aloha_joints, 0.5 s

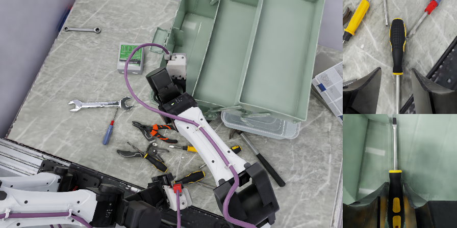R joints 50 133 102 -27 25 25, 393 72 33, 64 11 -76, 27 -96 9, 21. L joints -84 81 29 14 -27 -19, 101 -27 64, 52 -65 -55, -78 -62 -1, 44. Camera 160 16 763, 20 6 -98, 33 -95 1
[-1.458, 1.418, 0.514, 0.236, -0.466, -0.325, 0.49, 0.871, 2.327, 1.782, -0.465, 0.430, 0.433, 0.23]

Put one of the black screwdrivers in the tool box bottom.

[-1.458, 1.418, 0.514, 0.236, -0.466, -0.325, 0.50, 0.858, 2.341, 1.755, -0.363, 0.478, 0.428, 0.00]
